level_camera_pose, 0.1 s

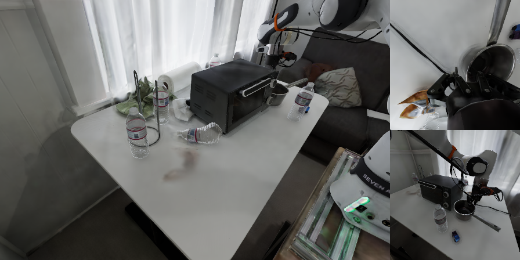R 446 468 1015, 4 99 -16, 21 -16 -96, 46. Camera 530, 4 63 77, 100 -7 0
R612617504504599484521484404046

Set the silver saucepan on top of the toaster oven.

R612616503504599484521483404045
